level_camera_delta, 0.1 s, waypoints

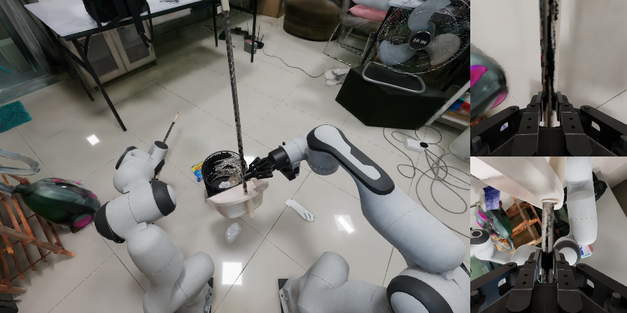R 53 595 387, -89 26 -38, 23 -47 -85, 15. L -514 1000 578, -51 84 -20, 86 49 -12, 15. Camera 1173, 2 78 62, 100 -2 0

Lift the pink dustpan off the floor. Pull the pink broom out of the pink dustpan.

R522527453517498504485 L504542486496496499485
